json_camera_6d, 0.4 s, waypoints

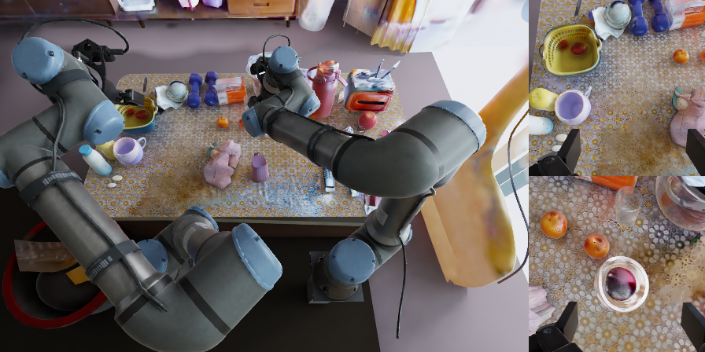R 4 -263 1087, -16 17 97, 88 -42 22, 87. L -382 -195 797, 0 -1 100, 100 2 0, 88. Camera 1019, 0 -49 -87
{"right": {"position": [0.004, -0.263, 1.087], "rotation": [-0.442, -0.894, 0.078, 0.882, -0.417, 0.221], "gripper": 0.087}, "left": {"position": [-0.382, -0.195, 0.797], "rotation": [0.018, -1.000, -0.006, 1.000, 0.018, 0.002], "gripper": 0.088}}

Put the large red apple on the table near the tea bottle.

{"right": {"position": [0.120, -0.267, 0.989], "rotation": [-0.441, -0.894, 0.077, 0.882, -0.416, 0.221], "gripper": 0.088}, "left": {"position": [-0.382, -0.195, 0.797], "rotation": [0.018, -1.000, -0.006, 1.000, 0.018, 0.002], "gripper": 0.088}}
